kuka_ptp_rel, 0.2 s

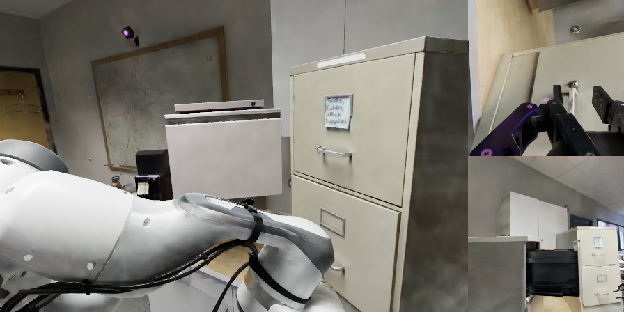R joints 34 -35 -98 -130 48 125 -17, 388 -393 250, 87 39 -31, 37 -11 92, 35. Camera -173 -577 675, 81 55 -21, 55 -83 -6

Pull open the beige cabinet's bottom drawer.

PTP_REL {A1 1.14, A2 -1.19, A3 -1.13, A4 0.85, A5 0.05, A6 0.52, A7 -0.23}
GRIP(35.0)
